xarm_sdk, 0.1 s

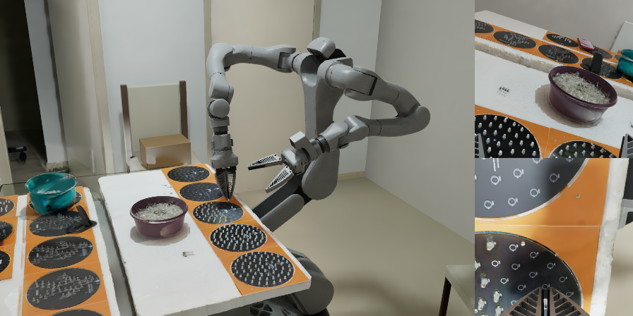R 424 103 76, 0 29 -96, -100 1 1, 4. L 364 264 204, 93 0 -37, 12 -95 29, 119. Camera 977 1675 840, -33 -88 -34, -94 35 0
right.set_servo_cartesian([424.3, 103.5, 76.0, 179.6, 16.6, -90.5])
right.set_gripper_position(25)
left.set_servo_cartesian([364.5, 264.3, 204.5, 142.3, -61.9, 41.3])
left.set_gripper_position(844)

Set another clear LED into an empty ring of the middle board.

right.set_servo_cartesian([424.9, 104.6, 71.3, 179.7, 15.7, -90.5])
right.set_gripper_position(0)
